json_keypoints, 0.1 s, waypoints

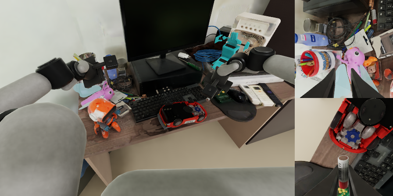R 519 -219 122, 1 8 -100, 66 75 6, 13. L 549 246 220, 64 -20 -75, -77 -30 -57, 22. Base. Camera 63 61 586, 70 0 -71, -2 -100 -1
{"right": {"points": [518.4, -228.0, 242.1, 508.4, -231.4, 121.4, 530.4, -206.6, 123.5]}, "left": {"points": [472.7, 270.7, 309.1, 533.0, 240.0, 207.8, 564.8, 252.5, 231.6]}, "base": [0.0, 0.0, 0.000]}

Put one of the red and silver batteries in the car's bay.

{"right": {"points": [515.5, -216.6, 248.1, 510.5, -213.9, 127.9, 522.4, -197.8, 129.4]}, "left": {"points": [472.9, 270.6, 309.2, 533.0, 240.2, 207.8, 564.6, 252.6, 231.2]}}
